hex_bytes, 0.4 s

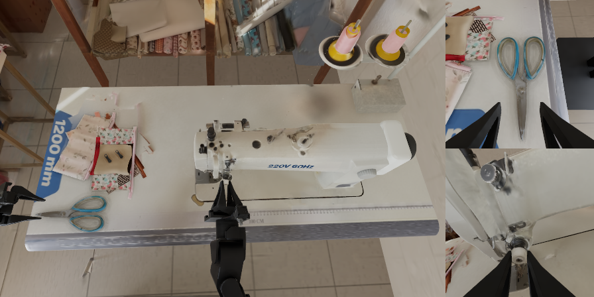R 28 706 199, -3 1 100, 95 30 3, 18. L -469 750 144, 67 74 2, 2 0 -100, 45. Base. Camera 827, 3 92 40, 100 -3 0

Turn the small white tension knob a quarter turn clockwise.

80F803800803813DA1F707D280A7E58047DE7EB8918008007FD
